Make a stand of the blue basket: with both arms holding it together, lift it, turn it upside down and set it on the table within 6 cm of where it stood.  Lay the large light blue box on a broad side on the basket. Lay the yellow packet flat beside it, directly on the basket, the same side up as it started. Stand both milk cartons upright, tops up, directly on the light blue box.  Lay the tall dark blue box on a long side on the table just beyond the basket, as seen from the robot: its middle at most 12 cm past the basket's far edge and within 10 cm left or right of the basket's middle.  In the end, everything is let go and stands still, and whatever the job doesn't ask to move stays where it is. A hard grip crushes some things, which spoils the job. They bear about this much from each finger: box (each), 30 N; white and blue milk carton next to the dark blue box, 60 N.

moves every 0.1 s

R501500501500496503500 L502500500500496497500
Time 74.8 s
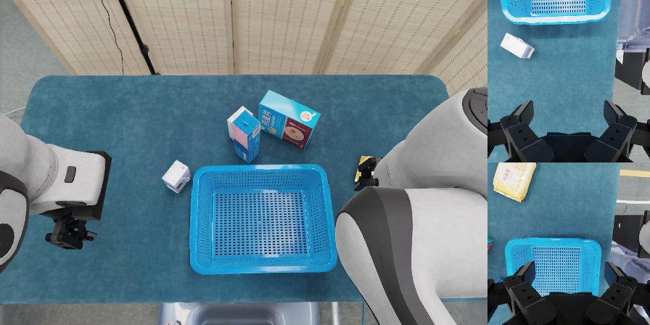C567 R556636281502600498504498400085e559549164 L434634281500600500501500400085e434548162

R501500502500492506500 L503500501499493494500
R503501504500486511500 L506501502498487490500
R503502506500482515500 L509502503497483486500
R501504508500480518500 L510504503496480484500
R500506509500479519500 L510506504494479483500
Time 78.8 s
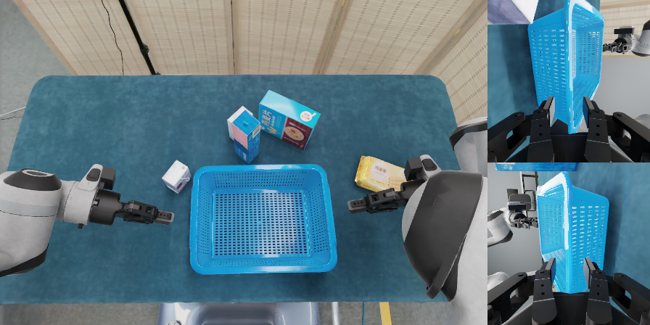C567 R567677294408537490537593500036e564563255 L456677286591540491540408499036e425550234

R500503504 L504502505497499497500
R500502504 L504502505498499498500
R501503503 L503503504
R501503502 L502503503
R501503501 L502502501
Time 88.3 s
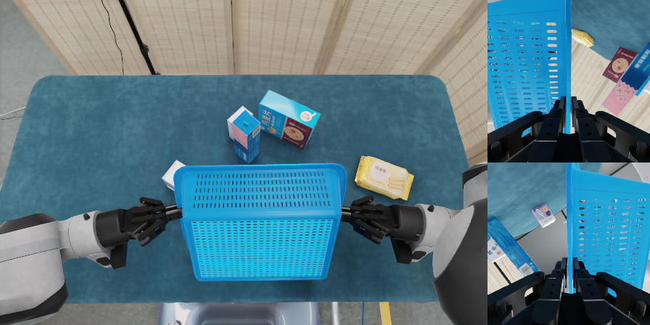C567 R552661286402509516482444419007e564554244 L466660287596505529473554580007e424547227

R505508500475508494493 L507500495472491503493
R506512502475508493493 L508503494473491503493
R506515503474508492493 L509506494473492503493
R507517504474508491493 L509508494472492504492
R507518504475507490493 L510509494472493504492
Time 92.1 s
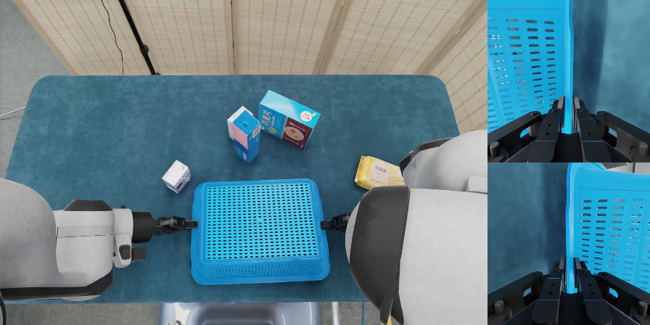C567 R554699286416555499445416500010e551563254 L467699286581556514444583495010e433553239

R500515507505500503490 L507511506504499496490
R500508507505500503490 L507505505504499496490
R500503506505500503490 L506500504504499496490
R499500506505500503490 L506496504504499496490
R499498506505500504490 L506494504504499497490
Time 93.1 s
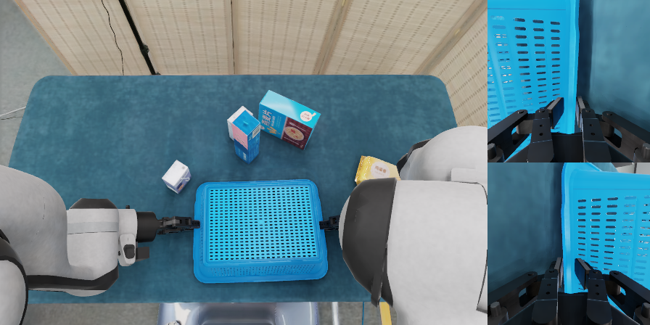C567 R555702287416555499445416499019e551566257 L468702287583555514445584497019e433556243

R519481503503501503500 L479479498502498498500
R530470502502500503500 L468467495502498498500
R541460500502500502500 L458457493502498499500
R535455511505499499500 L462456496505499501500
R523453524507498496500 L471460498509501503500
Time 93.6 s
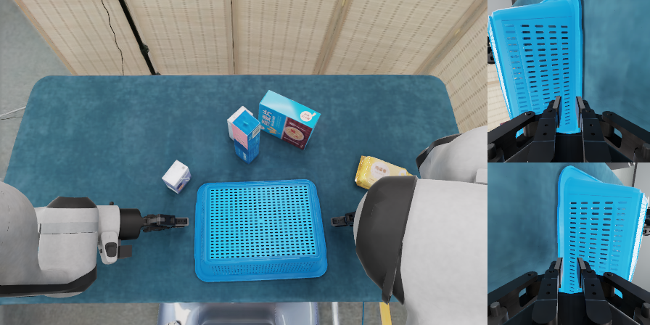C567 R563696289416555500445416495019e553564255 L460695288583554515445584501019e430552238

R509455530508497495500 L483467498510503504500
R499457534508495492540 L489474497511506506540
R496461535508494490540 L489480497512508508540
R495463535508493489540 L488484497514509509540
R499472524506495492540 L490488496510506507540
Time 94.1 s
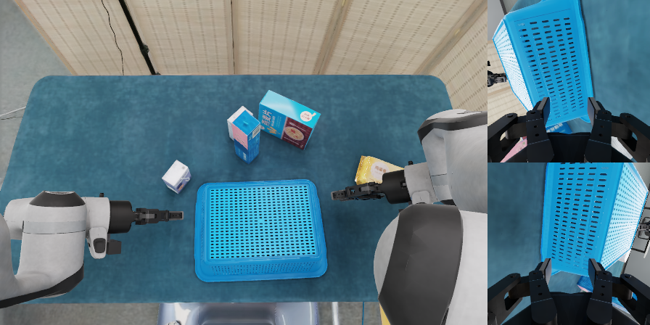C567 R561684304422562501439423482053e553556246 L458688290582556515442580517053e429548230

R501473524506495492539 L490488496511506508538
R502475525506495491525 L489488497511507508525
R502473530507494489512 L489487498513509510512
R502477523505496491500 L489488497510507508500
R499476526505495491500 L489487498511507508500
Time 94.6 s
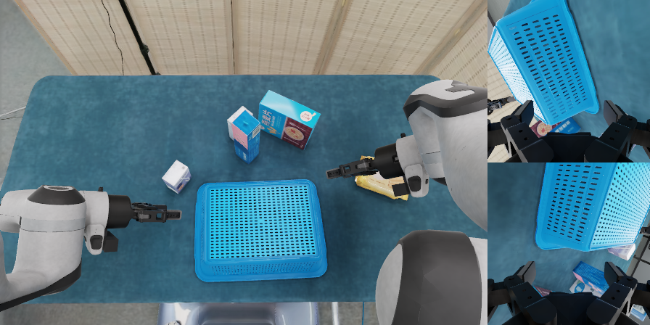C567 R558677315428570501433432471085e552553241 L457685292579560514439572533085e430546226

R498476528506494490500 L489487499511508508500
R497476533507493489500 L488487500513509509500
R499480525505495491500 L489489499510506508500
R497480527505494491500 L489489501511507508500
R497481528506494490500 L489489501511508508500
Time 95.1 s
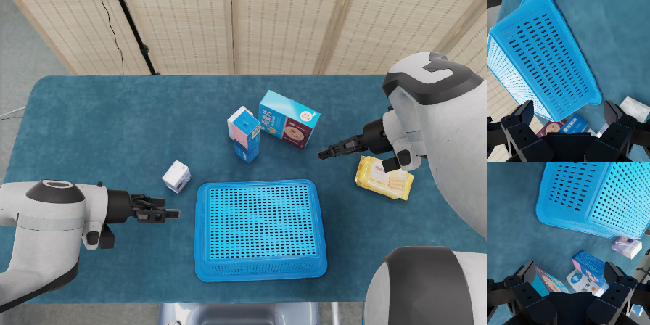C567 R553671327436577501430441460085e549552240 L457682294576563513439563548085e430545222

R496480533507492488500 L488489502513510509500
R493479538507491486500 L487488504514511510500
R491480540507490485500 L487487506514512510500
R493483538506491486500 L488488506513511510500
R494487538506490484500 L488488507514512510500
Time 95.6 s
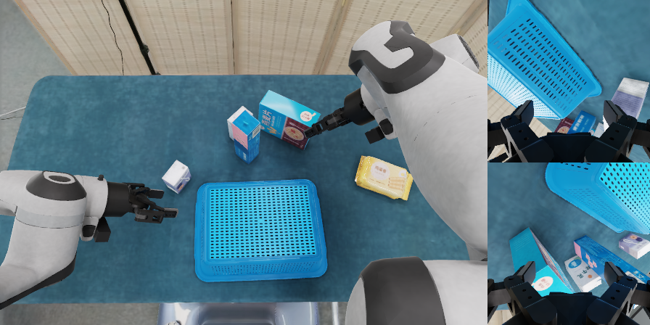C567 R545664341446584502429456445085e545553240 L456680296572568512443550565085e430544219

R496491539506489483500 L488488507515513510500
R500495533505490484500 L488490505513511509500
R498496534505489483500 L487489506514512510500
R496496536505487481500 L486489507516514511500
R495495535506485479500 L486488509517517512500
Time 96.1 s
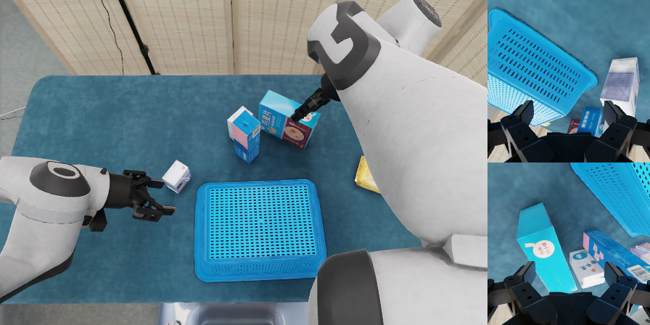C567 R537661352461592502434473430085e539556243 L455677299568573511453532582085e431543217

R493495535506484478500 L487488510518518512500
R500497525504490483500 L488490507513513509500
R502498520504489483500 L488491507513513509500
R506498516504488482500 L487492506514515510500
R508497510504486481500 L486491508516518511500
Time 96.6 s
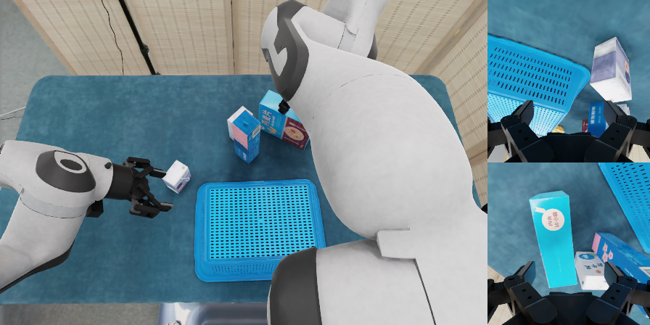C567 R530661359479598501445489417085e532560245 L454676303562578509470513594085e432543216

R506496506504484480500 L487490509516519512500
R509496504503489485500 L488490510516520512500
R513496504502494490500 L488491510516520512500
R519496505501498494500 L488492507512514509500
R525495505501500495500 L487493507511513508500
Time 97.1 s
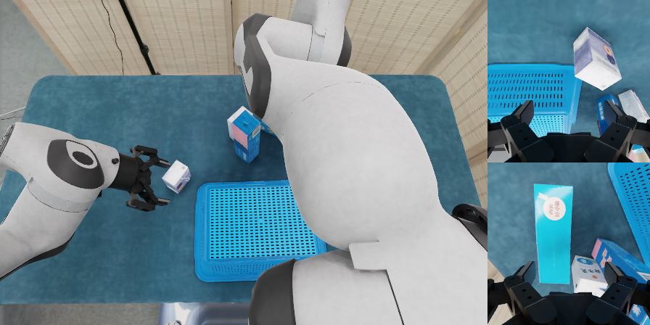C567 R526662359490599502454497411085e529561244 L455674307555583507494495600085e433543216

R525494506501500495500 L486494506511514509500
R523494505501500495500 L486495506510512508500
R518495505501500497500 L487495507511514508500
R511497503 L487495508512516509500
R504500501 L487496506510513508500
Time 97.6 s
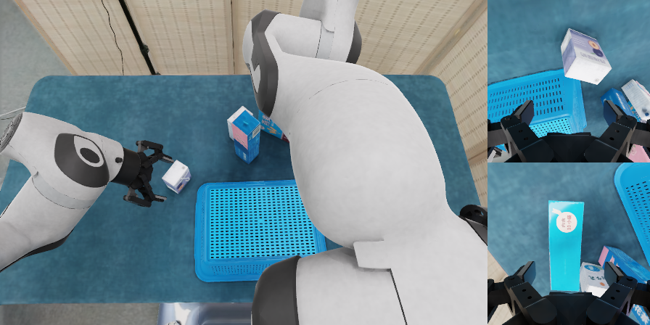C567 R532660360493600503453499412085e530561244 L454673309551586507512485598085e433543216

L487496505507507506500
L487497503504503504500
L486498501503501503500
L485498501502500503500
L485498501502499503500
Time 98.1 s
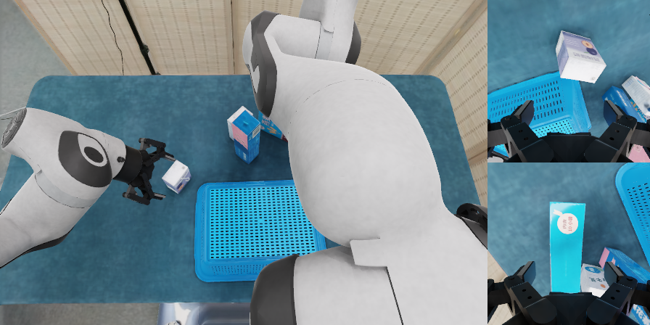C567 R532661360494600503454500411085e529561244 L454673310548587507520481596085e433543216

L486498500
L489498499
L493497498
L497497497
L500498496
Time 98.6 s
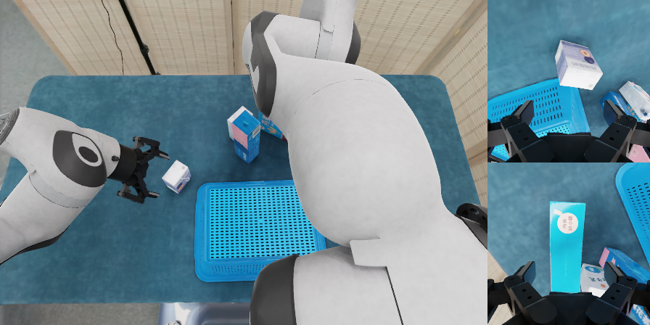C567 R532661360494600503454500411085e529561244 L451673311547588509520480596085e433543215

L501498496
L501499496
L501500497
hold
hold
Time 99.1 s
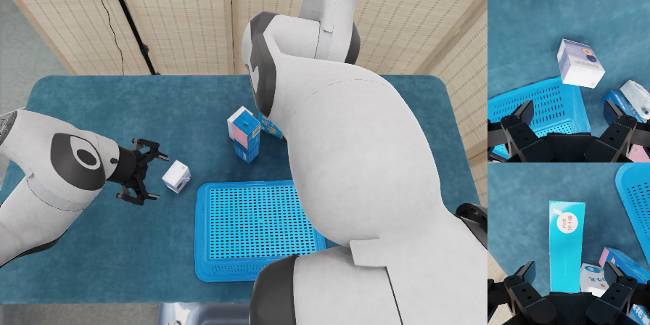C567 R532661360494600503454500411085e529561244 L451672309547588509520480596085e433543214

hold
hold
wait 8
L500500504503507502500
L500500507506514505500
L501500510509521507500
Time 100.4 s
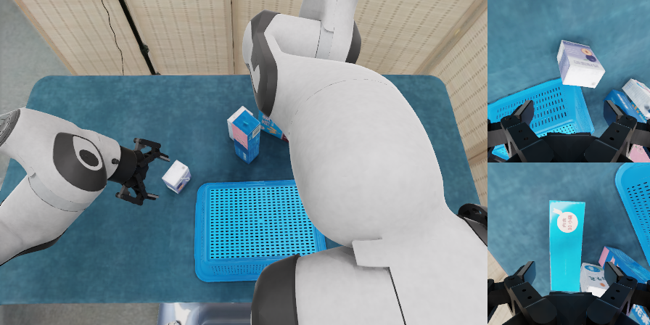C567 R532660360494600503454500411085e530561244 L451672310545589508526478594085e433543214

L501500513510524508500
L502501514510526508500
L502502514510527508500
L502504514509527508500
L502506514509527508500
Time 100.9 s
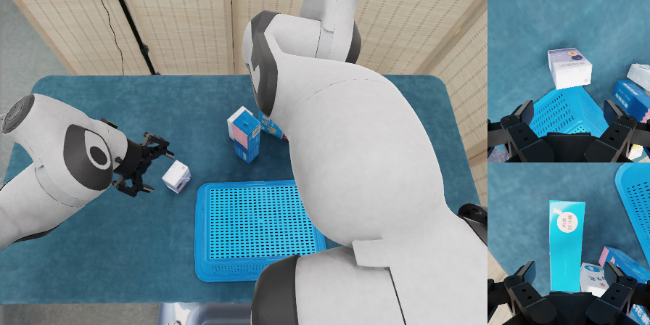C567 R532660360494600503454500411085e530561244 L451671312538592507553472580085e433543214

L503508514508528509500
L504509514508528509500
L505510514507528508500
L505510514506528508500
L504510513505529508500
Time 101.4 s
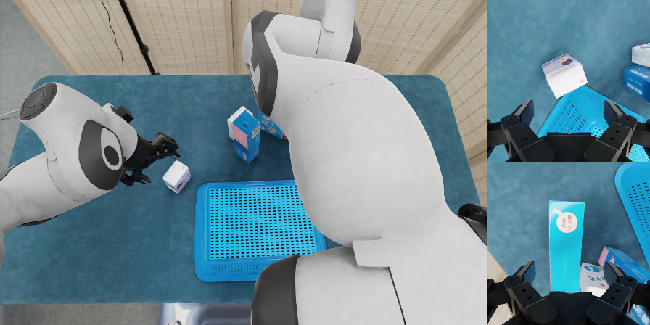C567 R532660360494600503454499411085e530561244 L451671315528596505580474553085e434543216

L503510513505529508500
L504510513505529508500
L504510512504529507500
L504510511504529507500
L504510511503529507500
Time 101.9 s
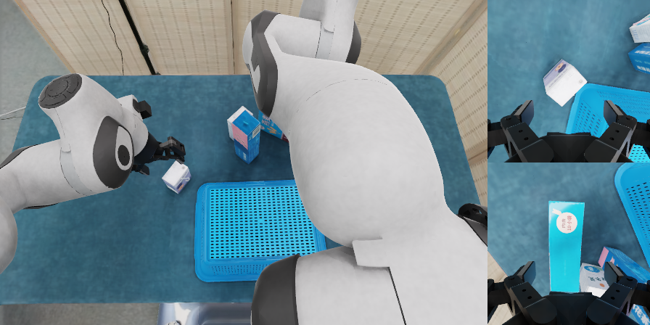C567 R532660360494600503454499411085e530561244 L451671317520598503596480521085e435544218

L504510510502529507500
L505510510502529507500
L505510509501529507500
L505510508500530507500
L505509507500530507500
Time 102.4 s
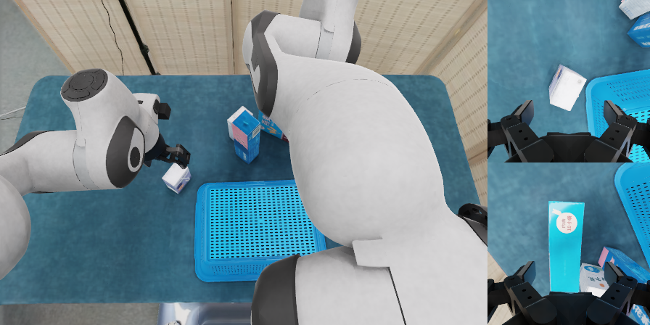C567 R532660360494600503454499411085e530561244 L452672319510599502599490487085e436544220

L504509506499530507500
L504508504498529507500
L504508503497529507500
L504507502496529507500
L504507502495528506500
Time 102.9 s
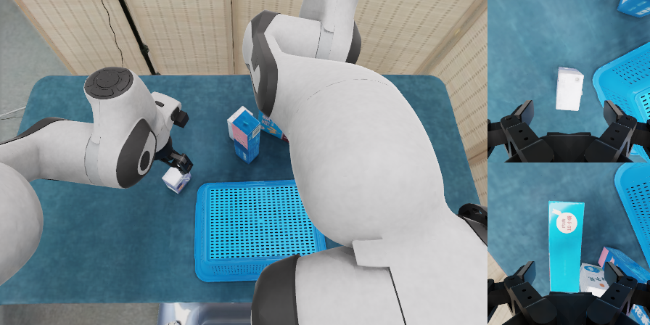C567 R532660360494600503454499411085e530561244 L453673319502600501589499454085e437545221

L503506502496520504500
L502506503496512503500
L500507502496507502500
L500507502496505501500
L500507502496504501500
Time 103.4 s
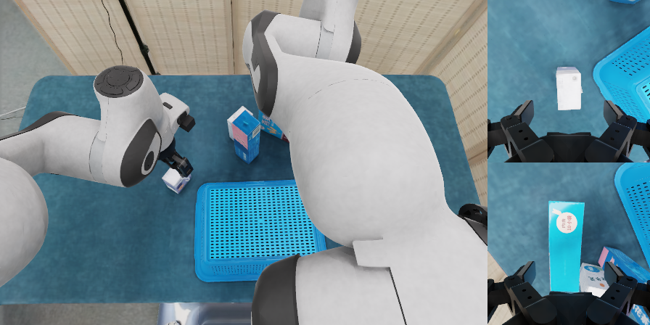C567 R532660360493600503454499411085e530561244 L454673319499600500583501444085e438545222

L500506503496503500500
L501506503497502500500
L500504503
L500503502
hold
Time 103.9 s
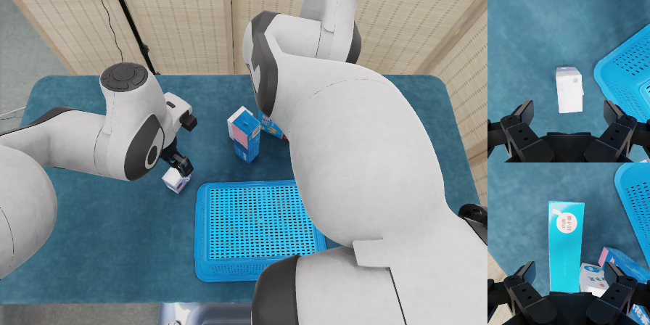C567 R532660360493600503454499411085e530561244 L454675320498600497582500442085e438546225

hold
L501497498
L501497498
L501497498
L501497498
L501497498
L501497498
L501497498
L501497498
L501498498
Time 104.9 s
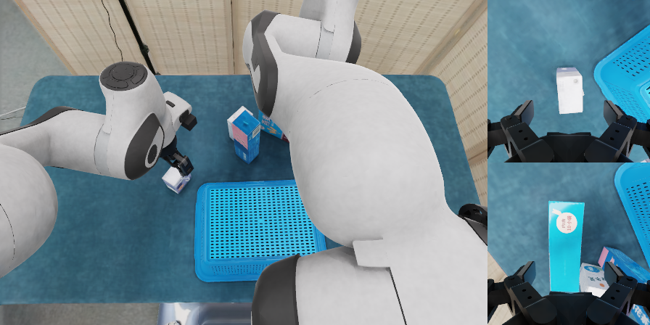C567 R532660360493600503454499411085e530561244 L454675320499600497582499443085e438546225

L500498498
L500499497
L500500497
L500501498
L500502498
L500502498
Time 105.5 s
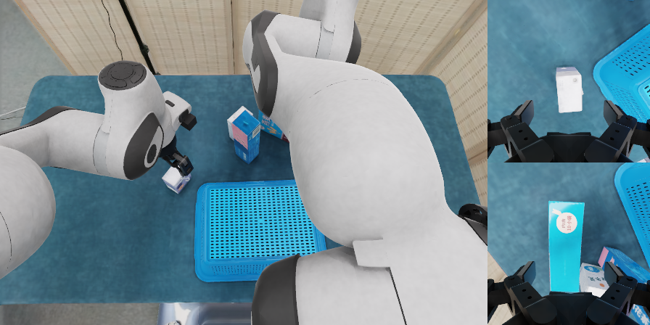C567 R532660360493600503454499411085e530561244 L454674320499600497582499443085e438546224

hold
hold
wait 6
R501505503500502500500
R502510506500504500500
R501520506500504500500
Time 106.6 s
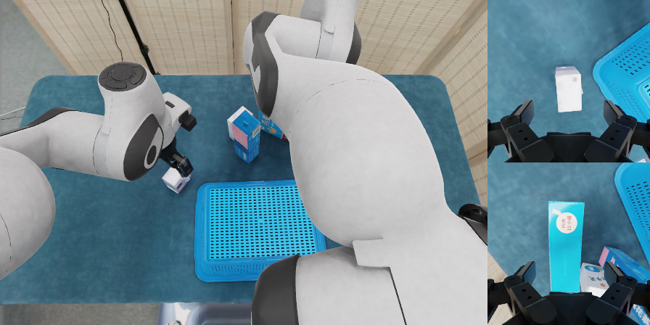C567 R532661360493600503453499412085e529561245 L454675320499600497582499443085e438546224

R500528506
R500540507
R501549508
R503546508
R504540509
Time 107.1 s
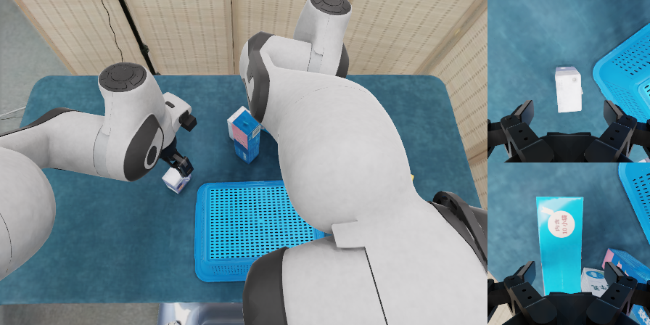C567 R530673360493600503450499413085e528564247 L454675320499600497582499443085e438546224

R504527509
R504516509
R503508508
R503505509
R503505508
R503505508
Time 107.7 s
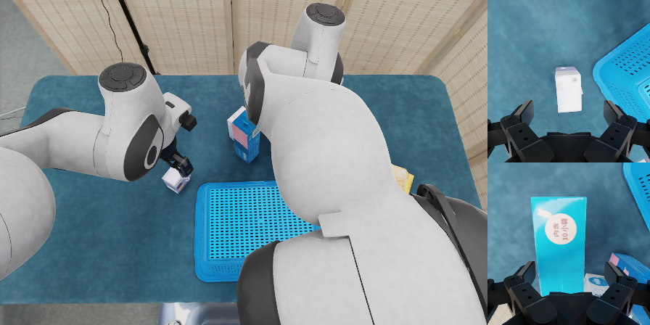C567 R531677360494600503450499414085e527566249 L454675320499600497582499443085e438546224

R503505508
R502504508
R500504506500499499463
R499503504500499499463
R498501501499499499464
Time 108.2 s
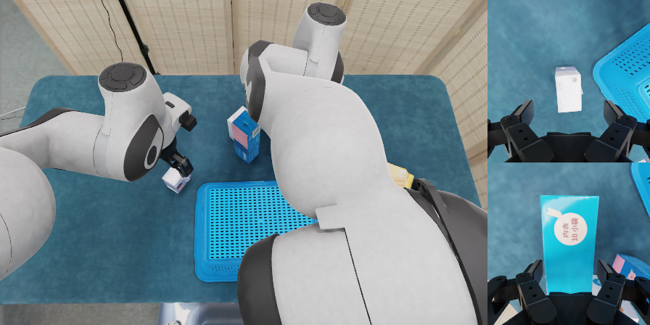C567 R531678362494600503451500413059e526568251 L454675320499600497582499443085e438546224

R499500499499499500480
R500498498
R500499498
R500499498
R500499498
R500499498
R500499498
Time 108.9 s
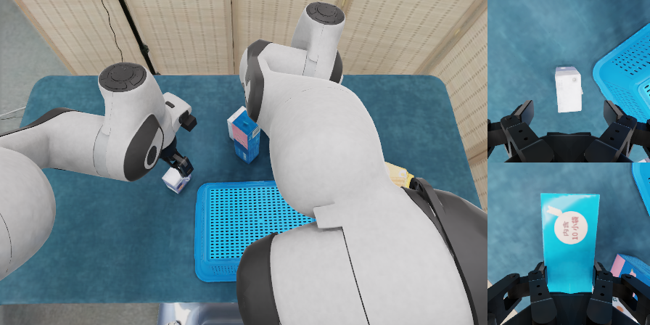C567 R531678362494600503452500412048e526568251 L454675320499600497582499443085e438546224

R500499498
R500499498
R500491499
R500483499
R505465501
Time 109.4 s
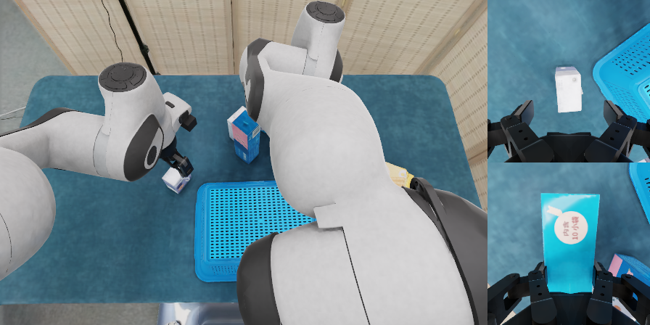C567 R531678362493600502452498412048e527568251 L454675320499600497582499443085e438546224

R510448504
R519436505501504503500
R525430503501507507500
R522446500501507506500
R517465497501506504500
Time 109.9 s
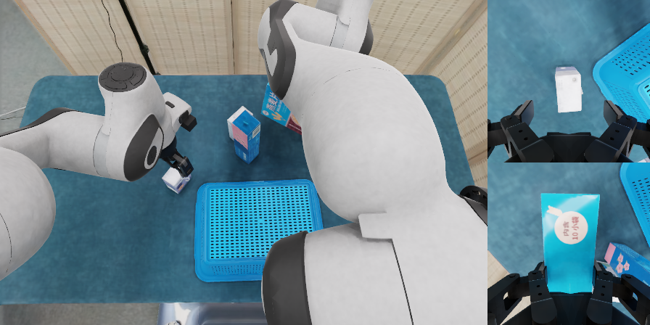C567 R536661365486599502449495414048e532564249 L454675320499600497582499443085e438546224

R509482496501504501500
R502493495
R499497495
R499497495
R500497495500502498500
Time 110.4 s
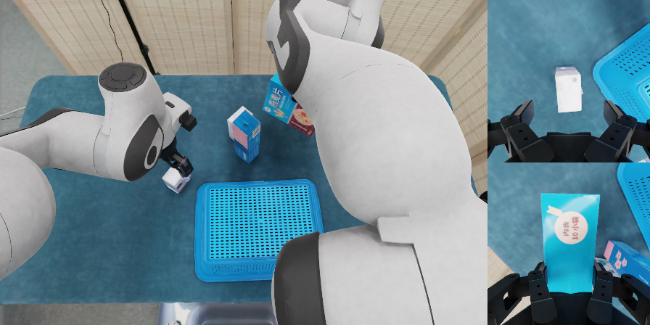C567 R537658365485599503448494415048e534562248 L454675320499600497582499443085e438546224

R502497496
R502496497
R502496498
R502496499
R501498499
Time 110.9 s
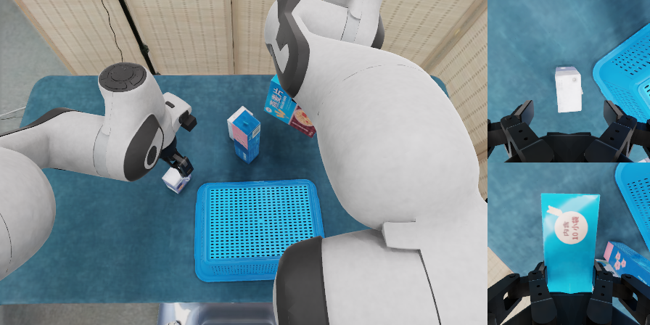C567 R537657364486599503447495415048e534561247 L454675320499600497582499443085e438546224

hold
hold
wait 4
R501501502
R503496502500502502500
R506492502500504505500
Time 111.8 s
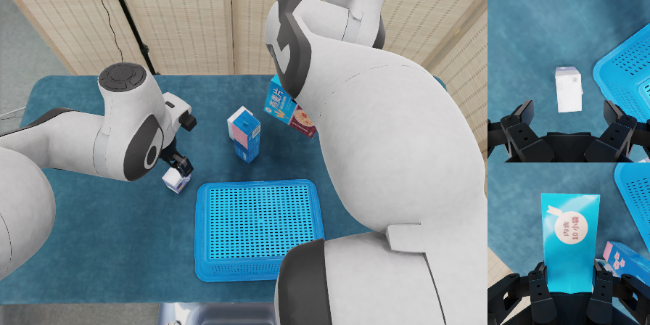C567 R537657363486599503447495416048e535560247 L454675320499600497582499443085e438546224

R512483501499508512500
R516474499498512518500
R517469493496514524500
R516466489496515527500
R513467483495515529500
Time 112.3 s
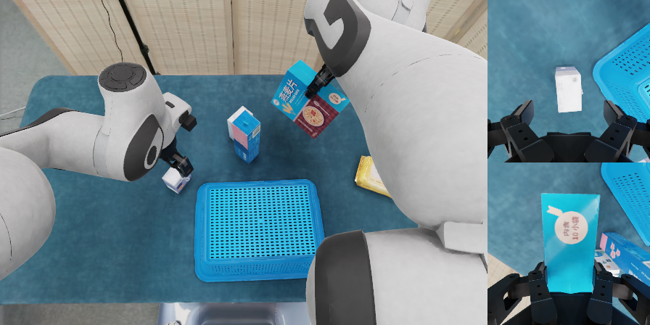C567 R545651362470595503436482425048e542558246 L454675320499600497582499443085e438546224

R509471479495515529500
R505477472494514529500
R503480469494514529500
R501483464493514530500
R500484462492514530500
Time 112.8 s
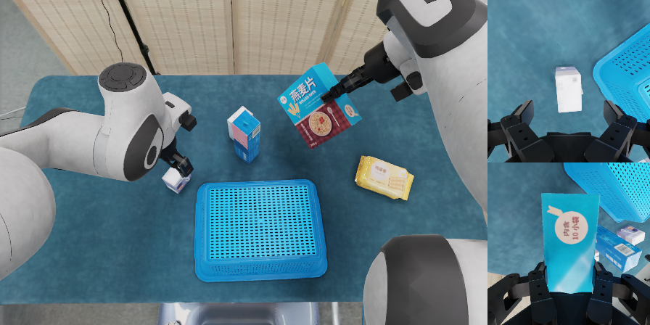C567 R552645351444583502433456440048e551554242 L454675320499600497582499443085e438546224

R500486459492513530500
R500487458491513530500
R499489456491512530500
R498490456491512530500
R496489470495509523500
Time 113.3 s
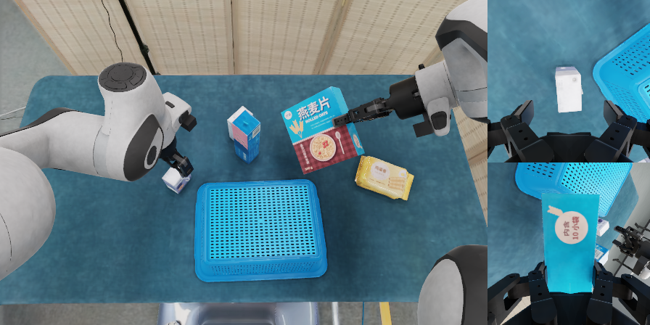C567 R555646333423564500442430458048e558551238 L454675320499600497582499443085e438546224

R495491471495509522500
R495491470494509523500
R494490477496507520500
R497493473495508522500
R498495471494508523500
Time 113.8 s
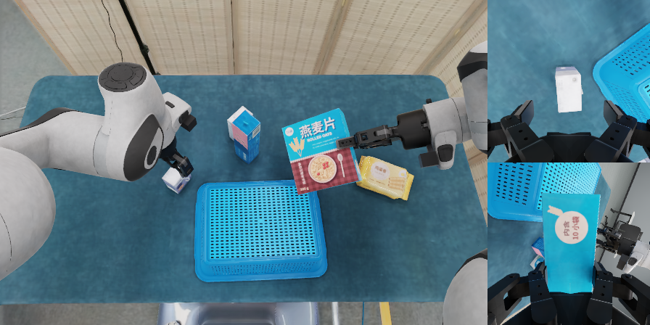C567 R555649320412548499454416471048e562550236 L454675320499600497582499443085e438546224

R497494477496508520500
R498499475495508521500
R498503474494508522500
R498502480496506520500
R498508479495506521500
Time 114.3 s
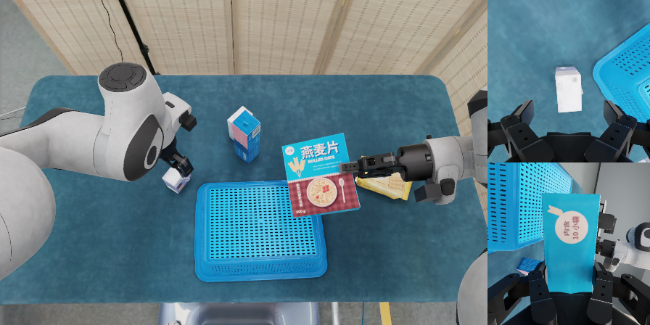C567 R554651307405532499469406485048e564550237 L454675320499600497582499443085e438546224

R498513479495506522500
R498511485496506520500
R497516483495506521500
R496519482494506521500
R496516486496506520500
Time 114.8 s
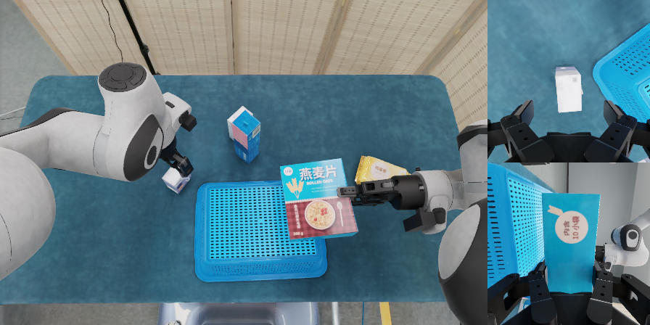C567 R552659294401511498489401500048e566556246 L454675320499600497582499443085e438546224

R495520486499506515500
R495521488502506511500
R495519490504506508500
R496509497504505507500
R499508504505505506500
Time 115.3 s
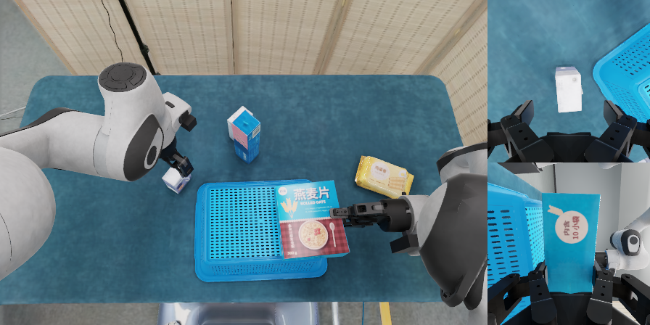C567 R549668285400504498496400505048e567562254 L454675320499600497582499443085e438546224

R502508510505505505500
R504510512505506505500
R505512513505506505500
R505510515505506504500
R505510516506505504500
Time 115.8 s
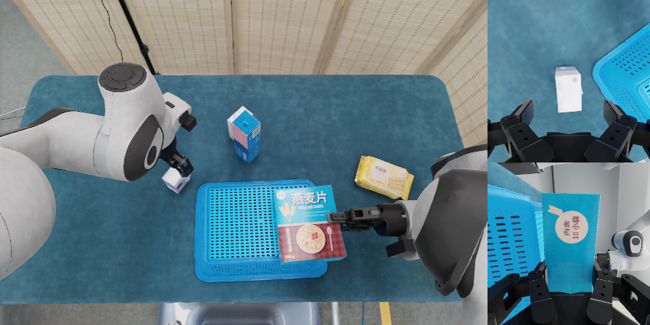C567 R549671284400503498497400505048e568565256 L454675320499600497582499443085e438546224

R505510517506505504500
R505508517506505504500
R506508517505505504500
R506508517505505503500
R506509517505505503500
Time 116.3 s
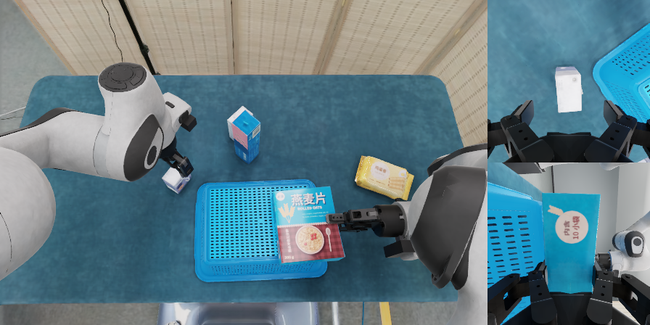C567 R549673284400502498498400504048e568567258 L454675320499600497582499443085e438546224

R506511517505505503500
R506510517505505503500
R506510517504505503500
R505509516504505503500
R505508516504505503500
